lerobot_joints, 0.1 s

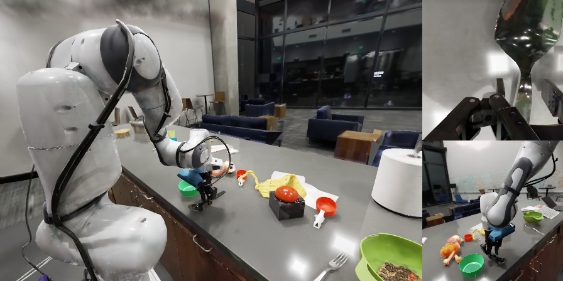R joints 32 3 -9 -149 1 151 25, 405 167 18, -1 -2 -100, 5 100 -2, 45. Camera -14 -341 543, 65 69 -33, 71 -70 -8
{"j1.pos": 31.6, "j2.pos": 2.7, "j3.pos": -9.1, "j4.pos": -148.6, "j5.pos": 0.6, "j6.pos": 151.2, "j7.pos": 24.9, "grip.pos": 51}

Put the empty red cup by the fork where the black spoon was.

{"j1.pos": 31.5, "j2.pos": 2.8, "j3.pos": -9.1, "j4.pos": -148.8, "j5.pos": 2.4, "j6.pos": 152.0, "j7.pos": 22.4, "grip.pos": 51}
